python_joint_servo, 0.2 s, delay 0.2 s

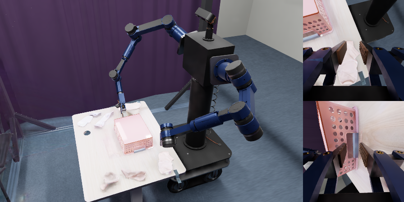R joints -33 58 -57 -7 -41 152, 481 -155 44, 7 82 -57, 0 -57 -82, 29. L joints 29 28 -91 52 -54 -86, 321 284 114, -25 -44 -86, -93 36 9, 29. Camera 774 1242 1159, -28 -78 -56, -94 34 0
right.servo_j([-0.582, 1.005, -0.987, -0.121, -0.716, 2.660])
right.gripper.move(0.029)
left.servo_j([0.509, 0.487, -1.589, 0.913, -0.945, -1.502])
left.gripper.move(0.029)

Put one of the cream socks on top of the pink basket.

right.gripper.move(0.030)
left.servo_j([0.441, 0.380, -1.738, 1.133, -0.980, -1.274])
left.gripper.move(0.031)
